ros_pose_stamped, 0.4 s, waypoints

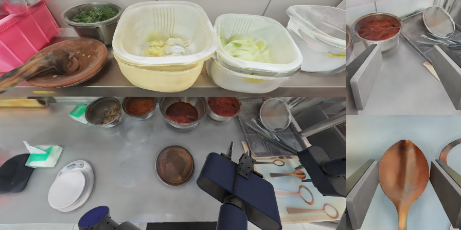R 372 -466 59, 2 -30 -95, -100 -6 0, 42. L 411 -91 289, 76 -49 -43, -53 -85 1, 43. Camera 299 115 665, 54 -1 -84, -1 -100 1
right_pose: {position: {x: 0.3722, y: -0.4661, z: 0.0590}, orientation: {x: 0.720, y: -0.677, z: 0.112, w: 0.104}}
right_gripper: {position: 0.0424}
left_pose: {position: {x: 0.4114, y: -0.0907, z: 0.2892}, orientation: {x: 0.814, y: -0.232, z: 0.510, w: 0.153}}
left_gripper: {position: 0.0435}

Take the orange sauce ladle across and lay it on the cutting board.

right_pose: {position: {x: 0.3696, y: -0.4692, z: 0.0535}, orientation: {x: 0.710, y: -0.687, z: 0.111, w: 0.107}}
right_gripper: {position: 0.0000}
left_pose: {position: {x: 0.4115, y: -0.0906, z: 0.2893}, orientation: {x: 0.814, y: -0.232, z: 0.511, w: 0.153}}
left_gripper: {position: 0.0433}
